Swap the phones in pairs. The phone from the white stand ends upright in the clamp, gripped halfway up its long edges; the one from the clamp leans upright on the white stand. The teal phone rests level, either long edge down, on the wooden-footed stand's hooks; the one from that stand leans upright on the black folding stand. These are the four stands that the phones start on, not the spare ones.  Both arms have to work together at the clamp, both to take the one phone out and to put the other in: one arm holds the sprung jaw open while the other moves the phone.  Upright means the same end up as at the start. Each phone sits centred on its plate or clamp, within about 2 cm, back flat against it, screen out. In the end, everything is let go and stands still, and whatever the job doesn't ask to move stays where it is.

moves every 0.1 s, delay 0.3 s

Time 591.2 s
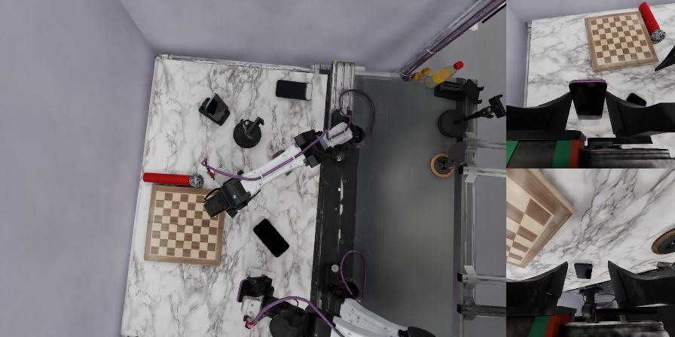C585 R491749244494600499571505570086 L492725172414547519522501598071

R467464543510493519500 L516498529496499486490
R467464542510493519500 L516504531495498484490
R468464543511493519500 L515506531495498484490
R470466544512494518500 L513506532495497485490
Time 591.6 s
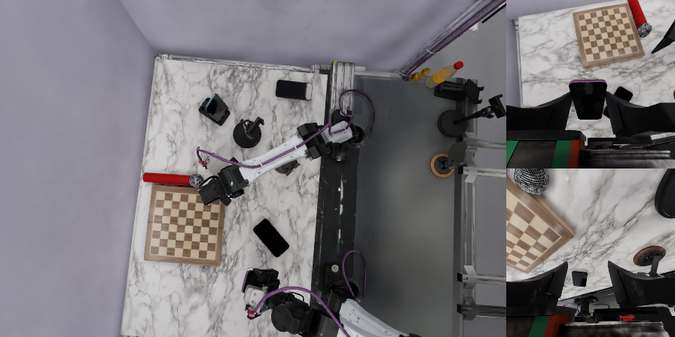C585 R483744257482598508566506574086 L498722183421557524529500596071

R471466544512494518500 L511506533495497486490
R476469533509495516500 L506502522497496490490
R477468534509495516500 L506503523497496491490
R477467535510495516500 L506504525497496491490
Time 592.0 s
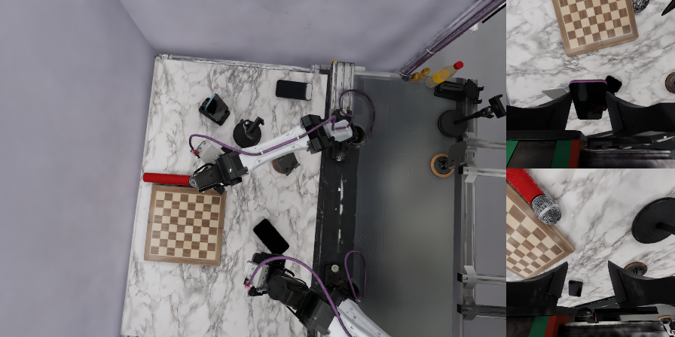C585 R477740268472595515563506578086 L504726194433570523532500595071

R476465541511496517500 L507506535496498490490
R478466535510497516500 L505504529497498492490
R480465537510498517500 L505506526497497492490
R482464538511497517500 L506507526497496492490
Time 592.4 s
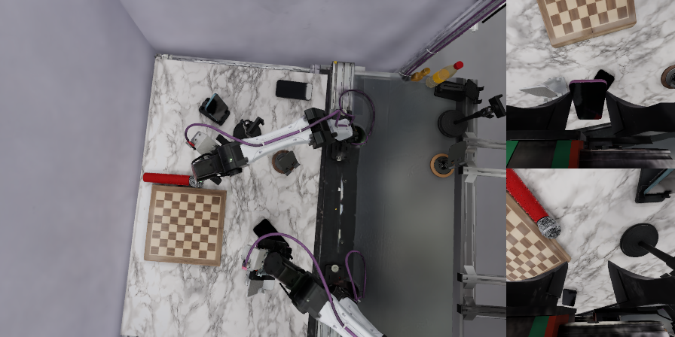C585 R472738277464591520558505581086 L508731202442579520532500595071

R482464544512497517500 L507509534496497491490
R482464537510498516500 L506507528497498493490
R484464539511499517500 L508509526496498492490
R489466539512499517500 L509510526496498492490
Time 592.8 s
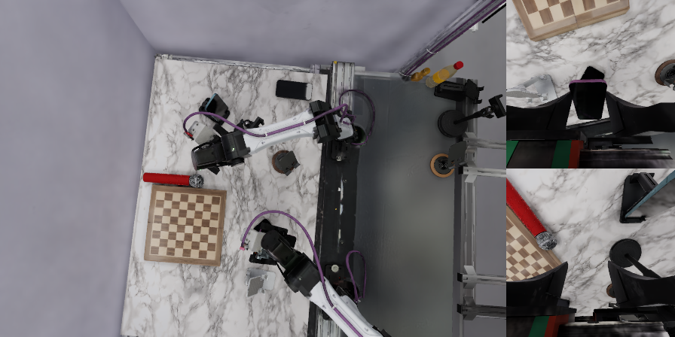C585 R470736287457586527556502583086 L511736212451585518533499594071

R493467544513499517500 L511512534496498490490
R491465537511499516500 L510510528497499492490
R493465538511500517500 L512512527497499490490
R497467538512500517500 L514512527497499489490
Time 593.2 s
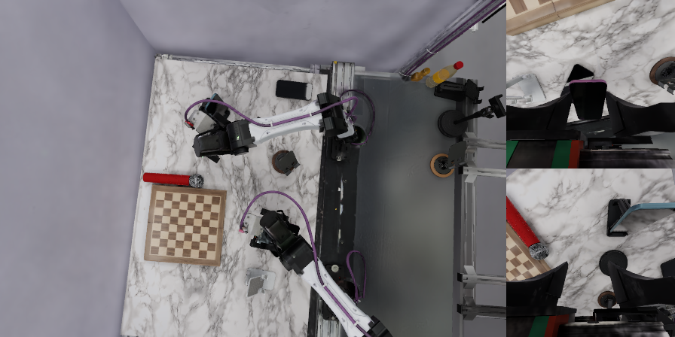C585 R470734299451580534554498584086 L514741223459590514533500594071

R505472541512501516500 L516514535496499488490
R500470535510501516500 L516512528497500489490
R498469530509501516500 L518513524496500489490
R498471524509501515500 L516511518497500490490
